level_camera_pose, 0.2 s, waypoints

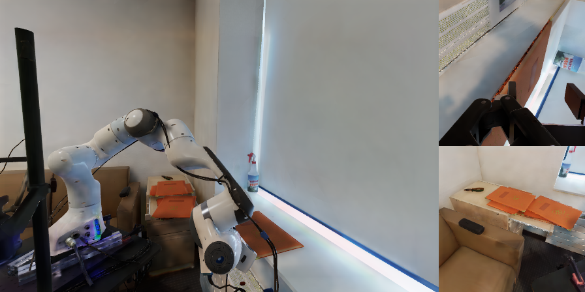R 69 439 686, 18 40 90, -15 -89 42, 55. Camera 546, 0 11 99, 100 -3 0
R517610422518540590485411542055

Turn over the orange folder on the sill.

R522617413523526594492405529055
